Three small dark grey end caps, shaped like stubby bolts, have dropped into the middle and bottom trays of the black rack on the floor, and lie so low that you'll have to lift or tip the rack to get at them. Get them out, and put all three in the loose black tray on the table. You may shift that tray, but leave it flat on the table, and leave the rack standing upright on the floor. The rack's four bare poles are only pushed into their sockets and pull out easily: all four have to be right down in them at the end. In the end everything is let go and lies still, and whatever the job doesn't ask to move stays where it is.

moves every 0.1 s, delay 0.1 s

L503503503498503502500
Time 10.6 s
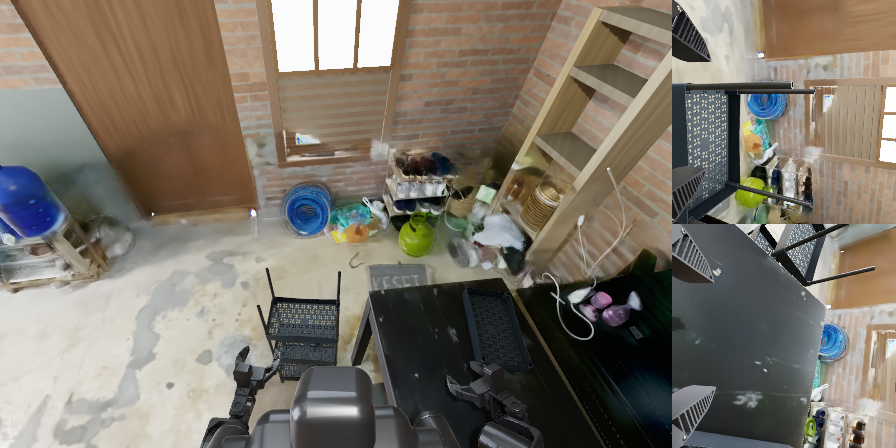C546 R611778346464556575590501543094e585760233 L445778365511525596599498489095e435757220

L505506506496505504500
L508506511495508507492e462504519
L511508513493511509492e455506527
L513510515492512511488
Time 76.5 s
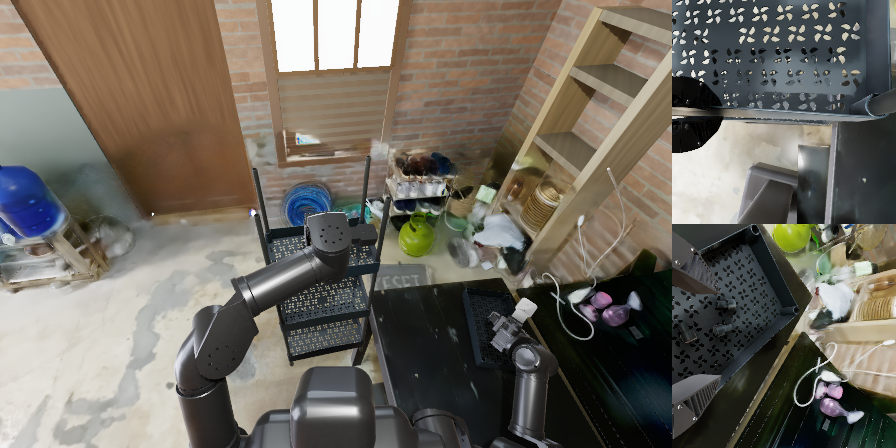C546 R670771382550570552572500431079e624746277 L500688374499600507520507402003e452638311

hold
L498508501
L496516502
L494525503500501501497
L494530502499502500497
L493534503499503500497
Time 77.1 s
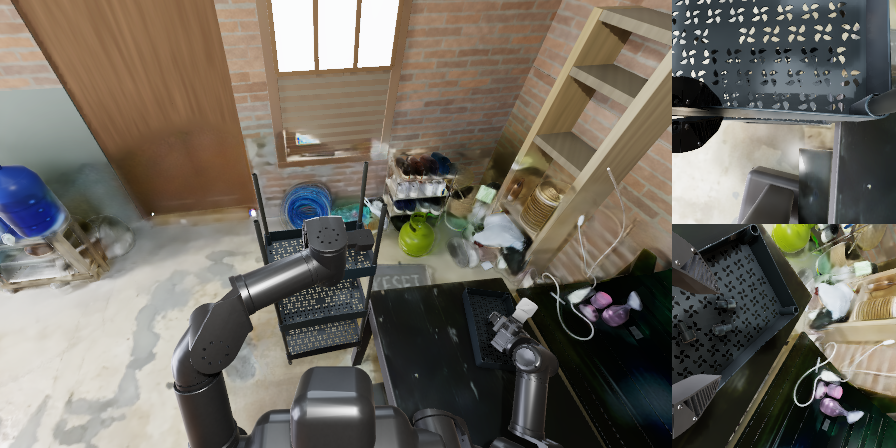C546 R670771382550570552572501430079e624746277 L499693376498600508520509402003e449639313

L492535502
L494529501499502500497
L494528501
L494532502499503500497
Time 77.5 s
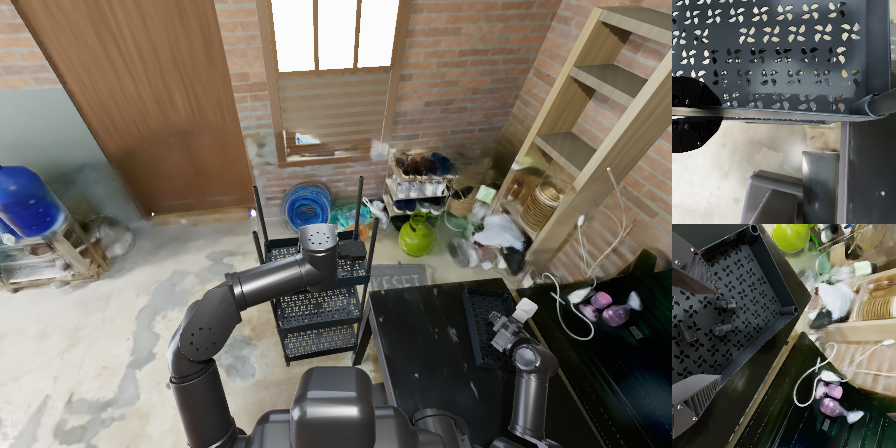C546 R670771382550570552572501430079e624746277 L495708378498600508517508402003e442644319

L492536503499503500497
L496523500
L497522500499502500497
L495528503
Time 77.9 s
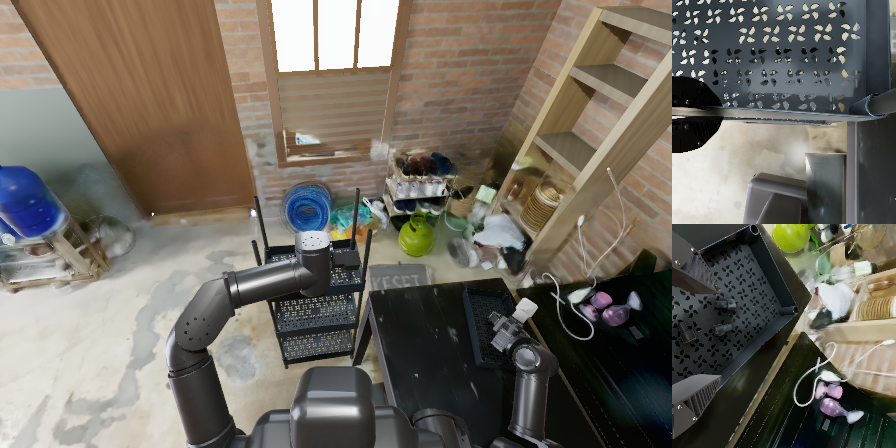C546 R670771382550570552572501430079e624746277 L492719379499600508514508401003e437650324

L492535504500502500497
L496524499
L497523499499502500497
L495529503500503500497e494509505
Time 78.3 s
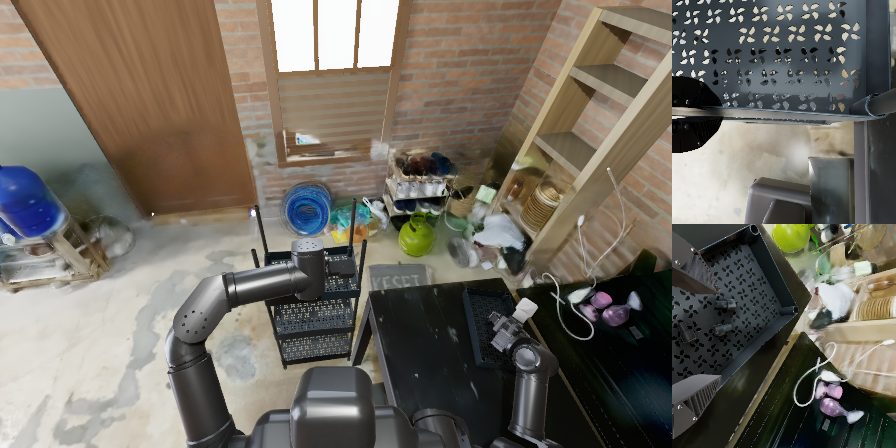C546 R670771382550570552572501430079e624746277 L489731381499600508512508401003e434655328

L492535504499503500497e492512507
L494523500
L494524501499502500497
L494529505
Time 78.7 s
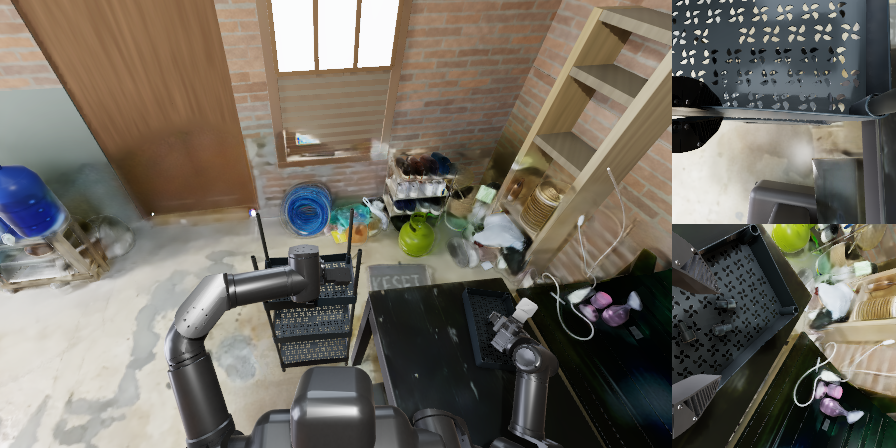C546 R670771382550570552572501430079e624746277 L487742383499600507509507401003e431660330

L492535505500502500497
L495524499
L496524499499502500497
L495530503500503500497
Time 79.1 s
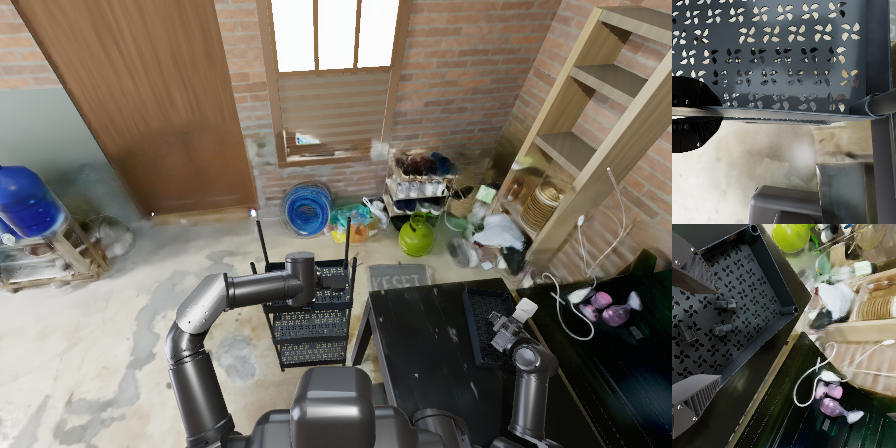C546 R670771382550570552572501430079e624746277 L484752384499600508507508401003e428665333

L492536505
L494524500499502500497
L496523500
L495529504500503500497
